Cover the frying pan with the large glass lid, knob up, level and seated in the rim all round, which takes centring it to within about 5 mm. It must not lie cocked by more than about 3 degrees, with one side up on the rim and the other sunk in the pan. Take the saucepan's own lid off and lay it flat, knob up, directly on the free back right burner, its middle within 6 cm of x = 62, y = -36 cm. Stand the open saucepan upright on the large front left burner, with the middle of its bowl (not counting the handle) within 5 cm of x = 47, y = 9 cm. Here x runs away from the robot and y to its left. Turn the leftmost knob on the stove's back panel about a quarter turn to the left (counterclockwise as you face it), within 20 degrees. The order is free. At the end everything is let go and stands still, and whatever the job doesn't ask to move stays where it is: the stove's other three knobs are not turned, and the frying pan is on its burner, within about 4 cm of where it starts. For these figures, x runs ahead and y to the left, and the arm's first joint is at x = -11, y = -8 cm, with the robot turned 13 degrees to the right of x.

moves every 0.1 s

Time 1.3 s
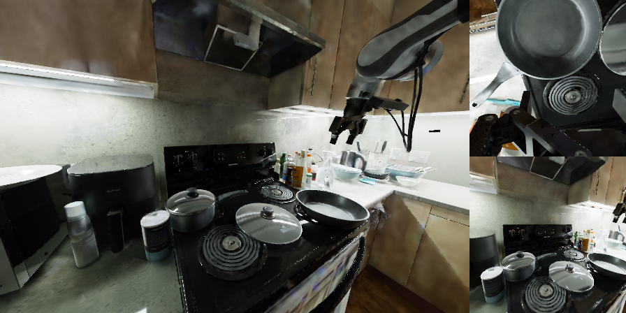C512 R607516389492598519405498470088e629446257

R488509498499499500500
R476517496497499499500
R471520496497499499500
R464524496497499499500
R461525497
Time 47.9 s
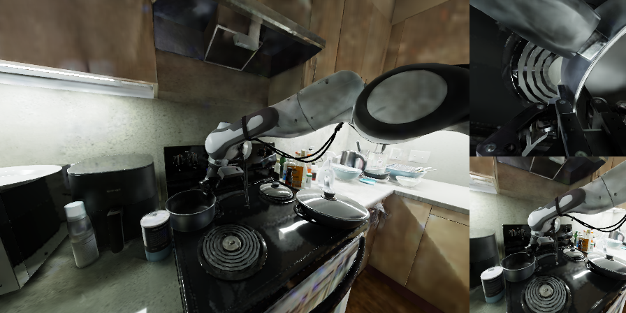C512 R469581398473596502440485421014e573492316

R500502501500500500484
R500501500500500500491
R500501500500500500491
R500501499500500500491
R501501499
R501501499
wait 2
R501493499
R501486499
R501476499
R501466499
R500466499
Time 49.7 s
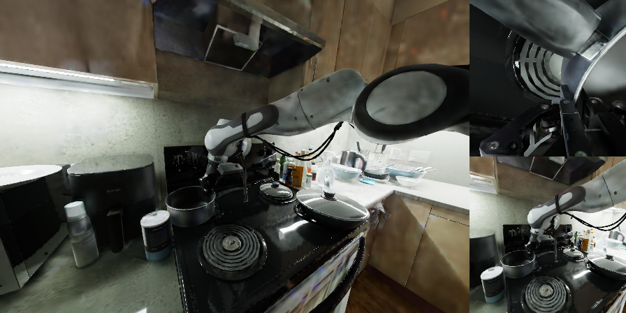C512 R469577399473596503441486421010e572492316

R502480495
R502485495
R502493496
R501500497
R501506498
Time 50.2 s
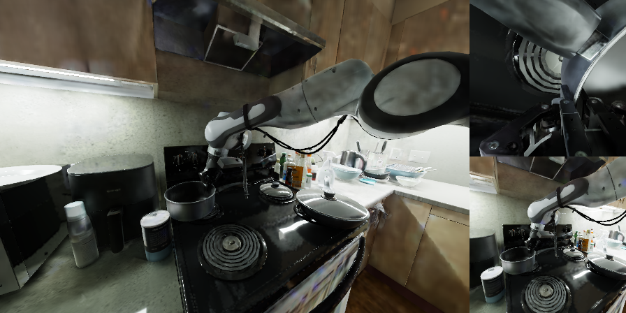C512 R469571398473596503440486421010e573489315

R501506498
R500504499
hold
R498499502
R498499502
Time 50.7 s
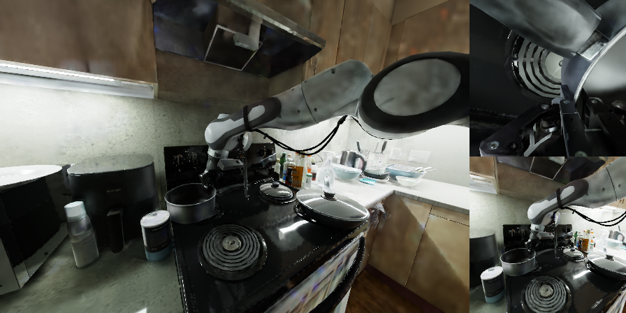C512 R470573398474597503440486421010e573489315

R498499502
hold
hold
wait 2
R512500491
R524501482
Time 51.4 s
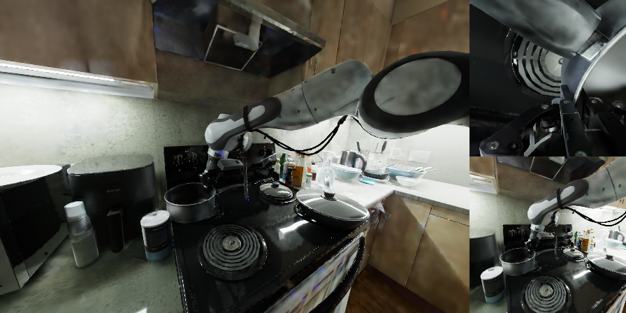C512 R470573398473596503440486421010e574488315

R526500481
R535498473
R540495468
R540495467
R543496463500497499491
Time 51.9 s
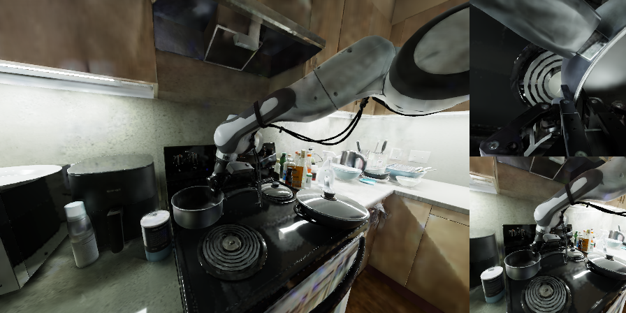C512 R480574391473596504438486423010e580476310

R544496462500497499491
R541496463500497500491
R542496463500497500491
R543496464500496500491
R540495466501496500491
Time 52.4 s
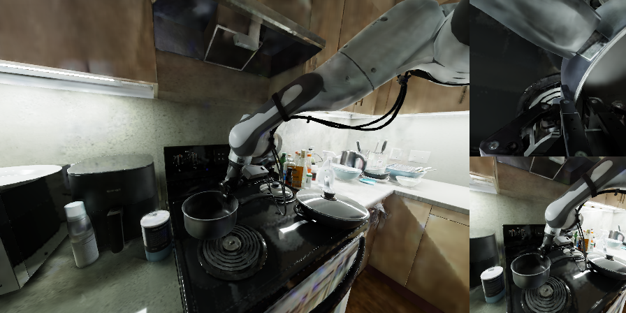C512 R494574380474596503438485423010e589465302

R540495466501496500491
R538494467501497500491
R536494469501497501491
R525493477501497501491
R520497481501497501491
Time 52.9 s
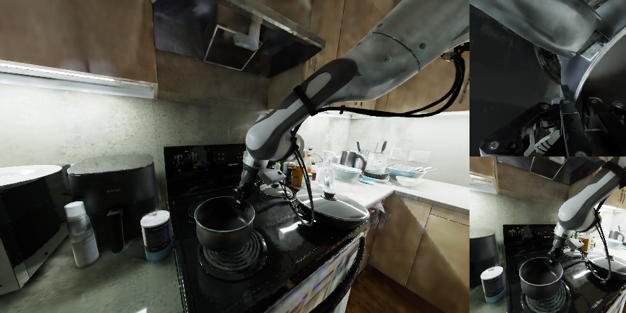C512 R507575370474597503438485423010e596457294

R515500485502497500491
R512502487502496501491
R507504491501496501491
R503504494501496501491
R500503497501497501491
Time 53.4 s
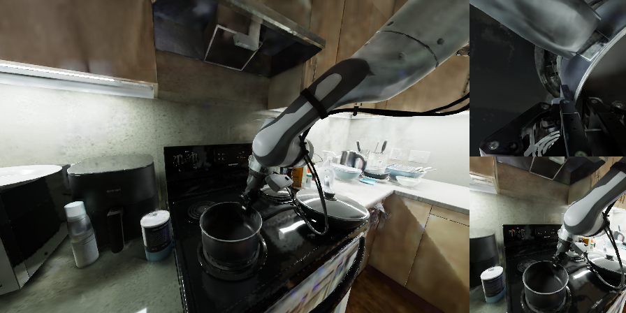C512 R511579367474597503438486423010e597456292

R498502499501497501491
R496503500501497501491
R495504500501496501491
R494505501501496501491
R494504501501496501491
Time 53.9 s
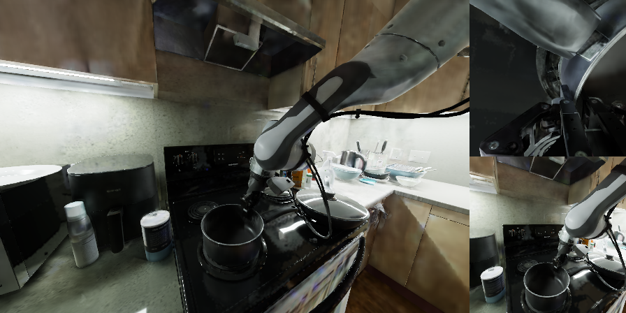C512 R512581366474597503438486423010e597456292

R493503502501496501491
R492501502501496501491
R492501503501496501491
R492500503501497501491
R492500503501497501491
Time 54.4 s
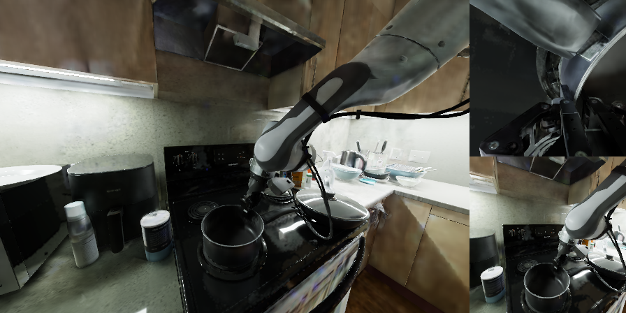C512 R512581366474597504438486422010e597456292

R493501503500497501491
R494501503
R495500504
R496499504
R497499502
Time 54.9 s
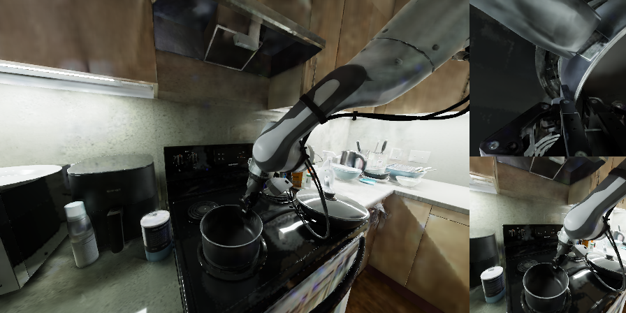C512 R511581367473596504440486421010e597456294

hold
hold
R501499498
R501499498
R502499498
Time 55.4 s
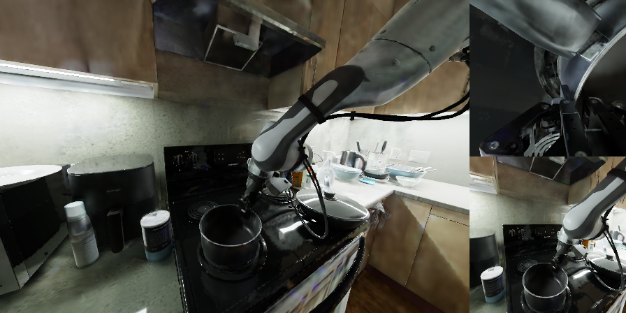C512 R510581367473596503440486421010e596457294

hold
hold
hold
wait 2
R501499500500500500535
R501499500500500500535
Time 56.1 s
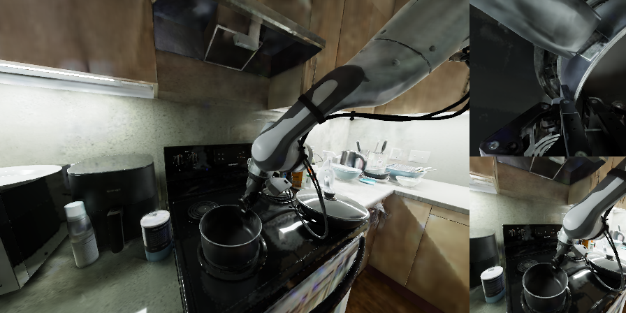C512 R510581367473596503440486421016e596457294

R501499500500500500535
R502501499500500500523
R504503497500500499511
R504504497
R504504497
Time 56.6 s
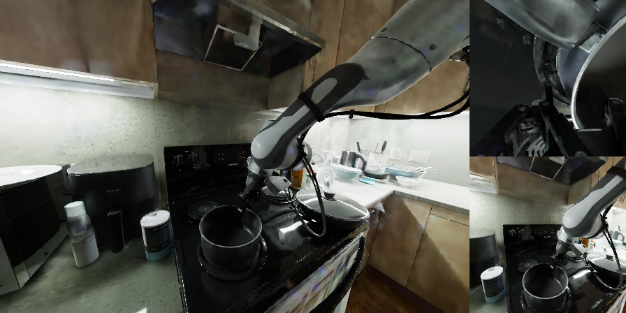C512 R509580367473596503440485421045e597456294

R504504497
R504504498
R503503499
hold
hold
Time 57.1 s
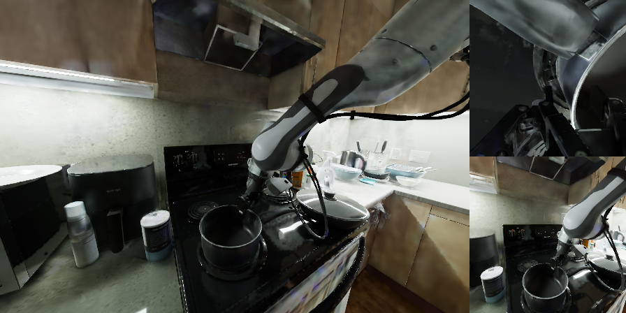C512 R510581366473596502440485421045e597456293

R501482502
R503465502
R494449507505502502500
R485439512507503504500
R470442519512507508500
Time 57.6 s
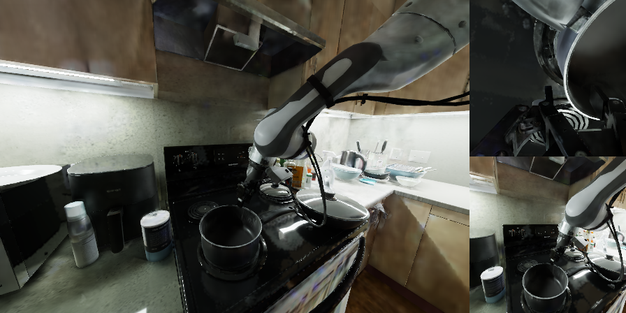C512 R508568369470595508440488421045e599453289

R457450524515509510500
R446459528517510512500
R440466530518510512500
R443473530516510512500
R445480531514509511500
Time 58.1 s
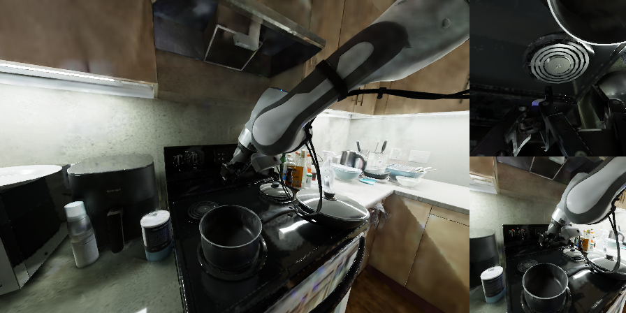C512 R493550377459585534432496427045e598453285

R448487531512508510500
R448491533512507510500
R446492534512507510500
R446493532512507509500
R444494532513507509500
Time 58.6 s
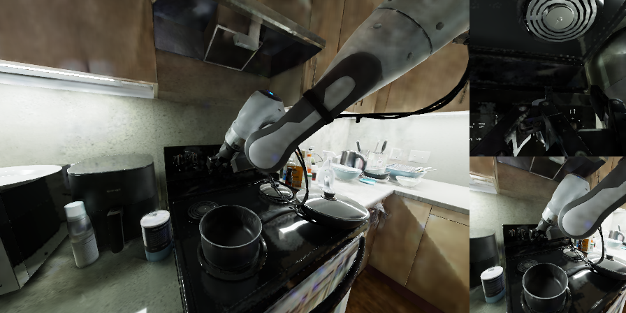C512 R479544386453573550426498433045e589457287

R442494532514507509500
R442495531515506509500
R440496531516506509500
R438497530517505509500
R438497529517505508500
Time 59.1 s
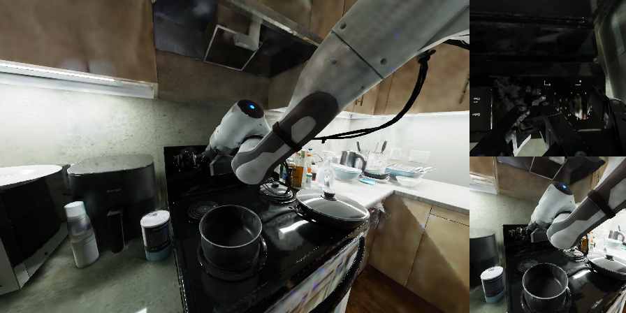C512 R465540396451559565419498441045e572467284

R436497528518504508500
R437496525517504508500
R440496521516503508500
R445498515514502507500
R451498511513501506500
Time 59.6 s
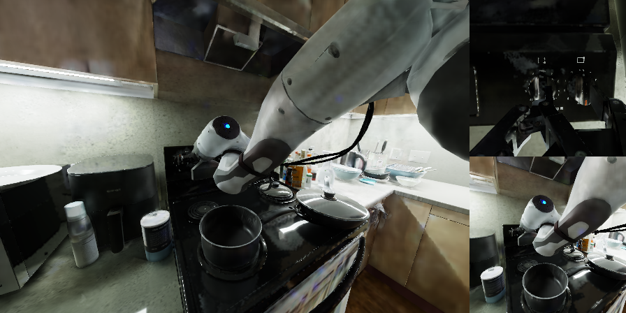C512 R452539406453544576415499448045e555485281

R457498507512501506500
R461498504511500505500
R464499500510500505500
R466501497509499504500
R468502495508499503500
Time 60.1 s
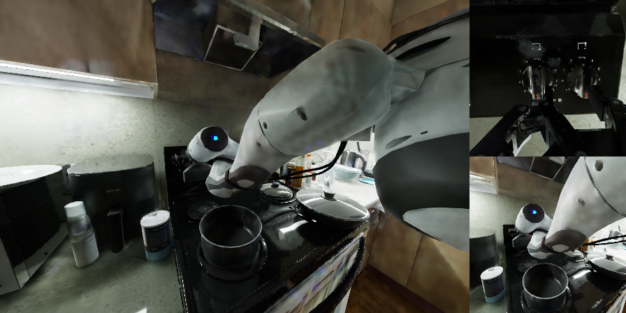C512 R446537410454534582413499451045e549497280

R469503494508499503500
R469503493507499503500
R472504492506499502500
R474505490505498501500
R477506489504498501500
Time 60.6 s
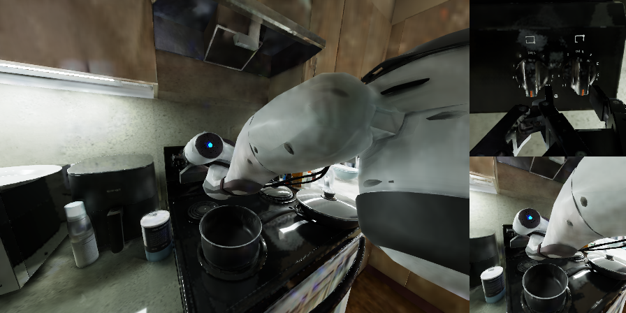C512 R443537412454529584412499452045e546503280

R479506489503498500500
R480506488502498500500
R481506488
R484506490
R489506493
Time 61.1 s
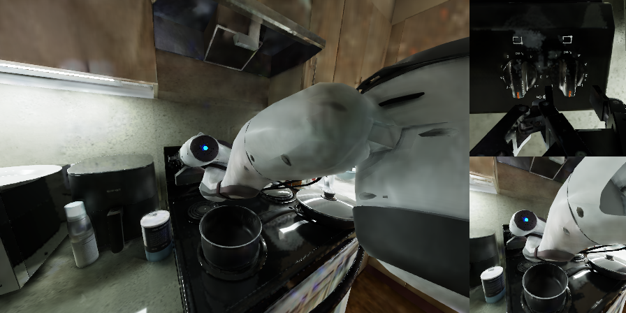C512 R439537410452528583413500450045e545506280

R495504497
hold
R502498502
R503497502
R502497501
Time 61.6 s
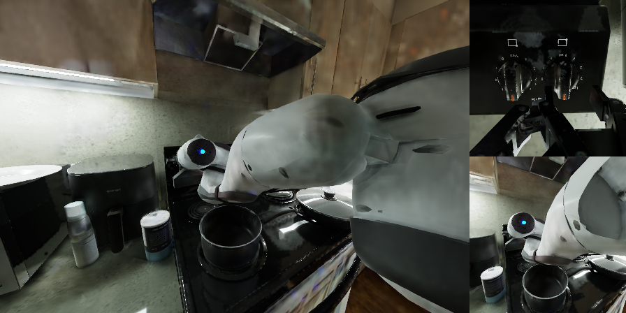C512 R438538409452527584413501450045e545508280

R502499501
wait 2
R496500509
R492501516
R489500519
R487501520
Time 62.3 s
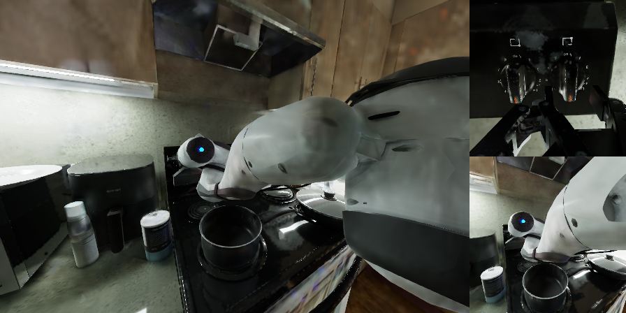C512 R437538413454528584412498452045e546509284

R486503518
R486505514502498498500
R486507511502498498500
R487508507502497498500
R488508506502497498500
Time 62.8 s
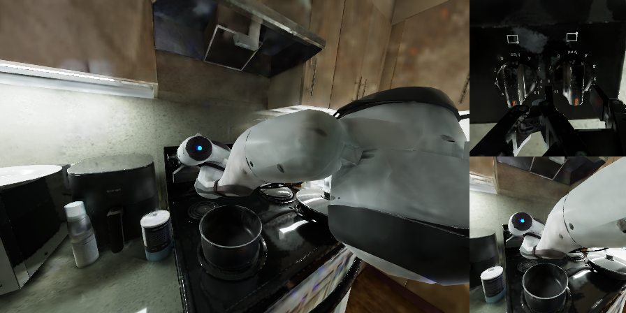C512 R435538418454527584412498452045e548512292

R489507507502498498500
R490507508502498498500
R490506506502498498500
R492506504501498498500
R493505502501498498500
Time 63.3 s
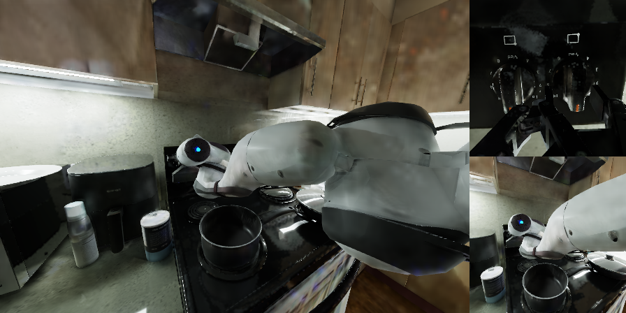C512 R433539421454527584412498452045e549516296

R494505500501498498476
R495504499501498498476
R496504499501498498477
R497504500501498498492
R500504502
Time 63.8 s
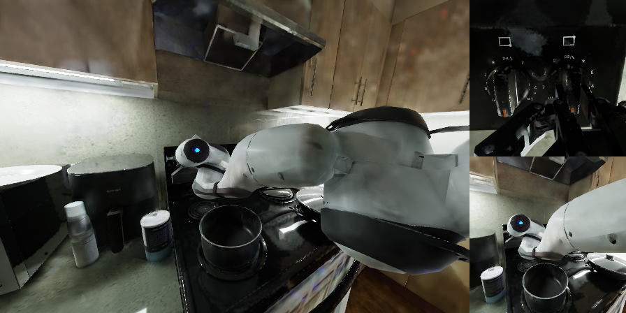C512 R432540420453527584413500451021e549517297

R500502502
hold
hold
hold
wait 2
R500499499506497491500
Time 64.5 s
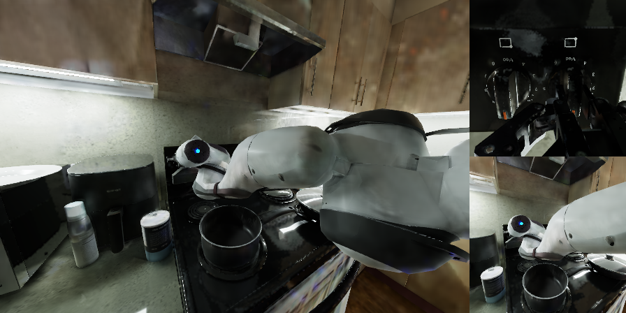C512 R432540421452527584413501450021e550517298

R500499499511494481500
R500499499516491473500
R501499500518490469500
R501497500519490467500
R501496500519490467500
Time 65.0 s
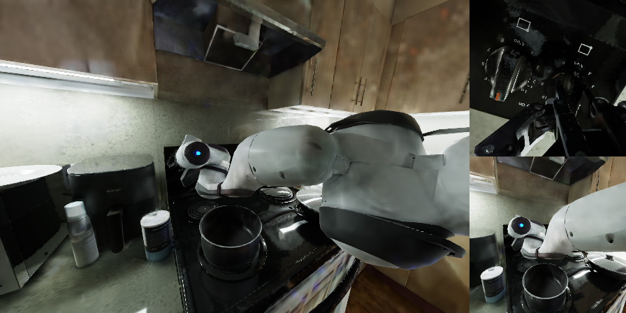C512 R432541421452527584427540445021e550517300

R501495499519490466500
R501495499519490466500
R501495498519490466500
R501495498519490467500
R501495498519490467500
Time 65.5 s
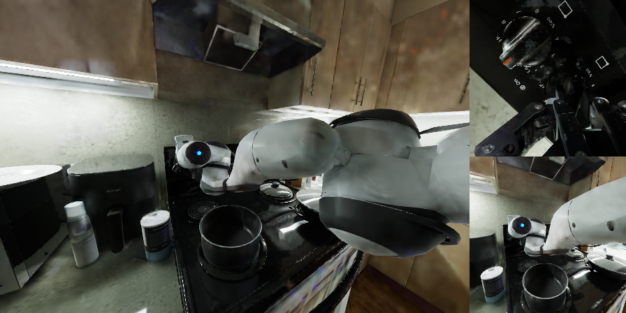C512 R432541421452526584460578452021e552516302

R501495497519490466500
R501495497519490466500
R500496497519490466500
R500496497519490466500
R500496497519490466500
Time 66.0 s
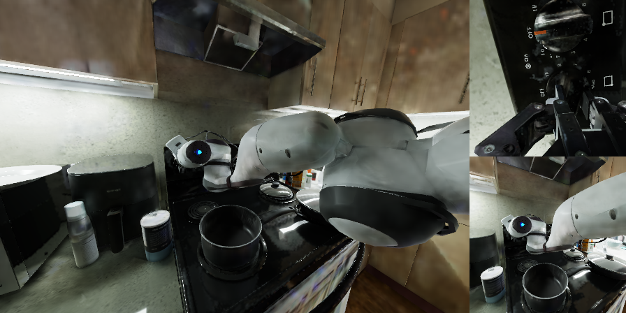C512 R432541421452527583504596472021e553515303

R500496497513493477500
R500497496507496487500
R500497496504499494500
R500497496502500496500
R500497496501500497500
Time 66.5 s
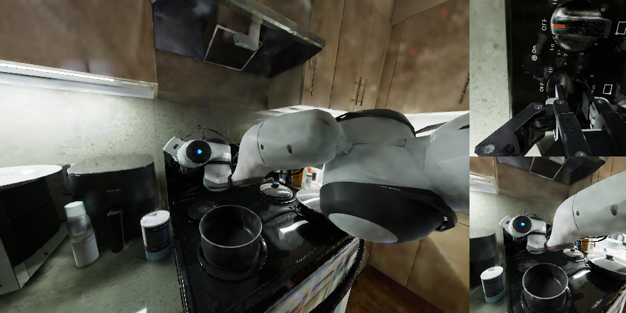C512 R432541421452527583519596480021e554514304

R500497496
R500497497
R501498498
R502498499
R502499500
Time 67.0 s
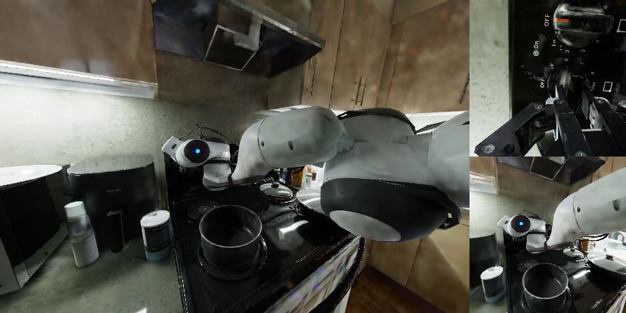C512 R431540420452527584521596481021e554513304

R502499500
R502499500
R502499500
hold
hold
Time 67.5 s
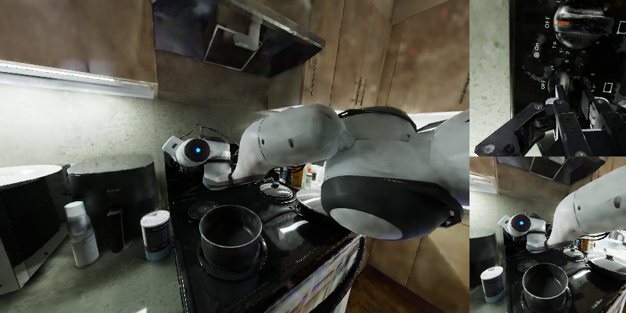C512 R432540421452527584521596481021e554513304

hold
R500500500500500500521
R500500499501500500521
R499500499501500500520
R499502499500500500508
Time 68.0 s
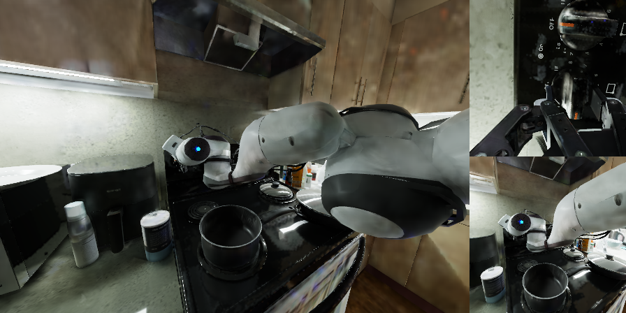C512 R432539421453527584521596481042e554512303

R499505499
R500505500
R499504500
R499503500
R499502500
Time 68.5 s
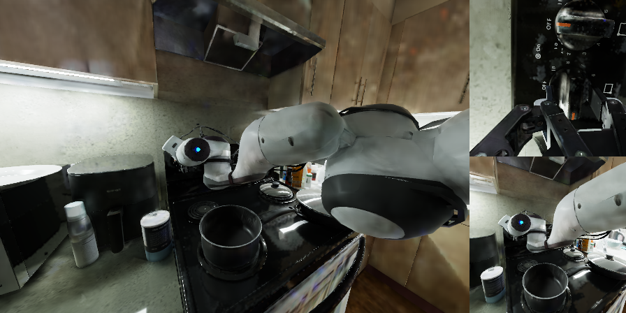C512 R432540421453527584521596481042e553512303

R499502500
R499502500
R504498490
R509496482
R513494478
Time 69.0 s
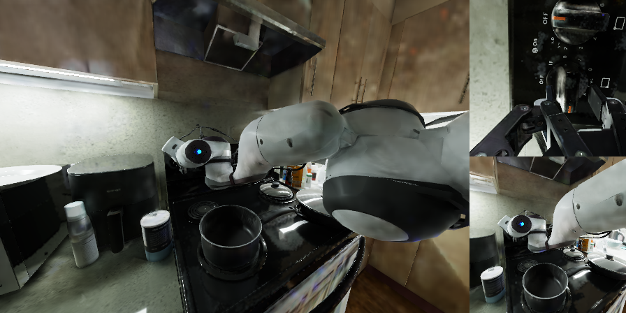C512 R432540418451526583521596482042e552510300

R515492483
R516490484
R516492486
R515494488
R514495489
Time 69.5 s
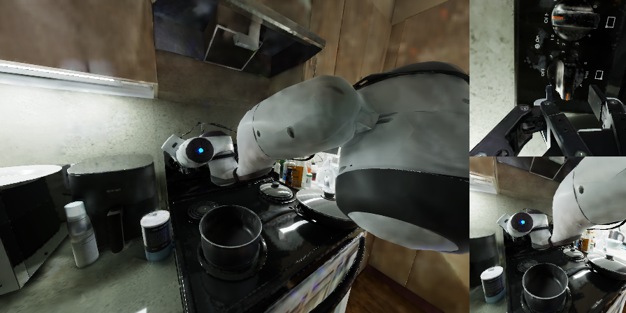C512 R435538412452526583520596481042e549504291

R512495489
R510495490
R509494490
R509494490
R508494492
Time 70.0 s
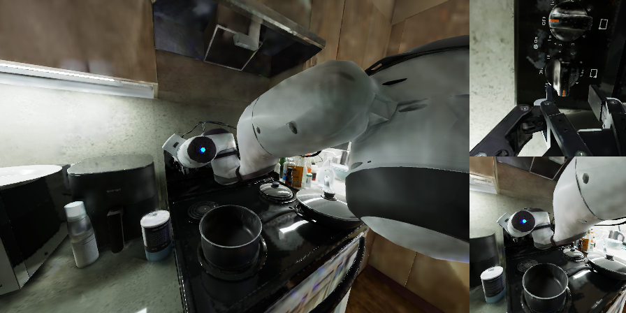C512 R438537410452527584520596481042e548501286

R506495494
R504496496
R503496497
R503495498
R502495498
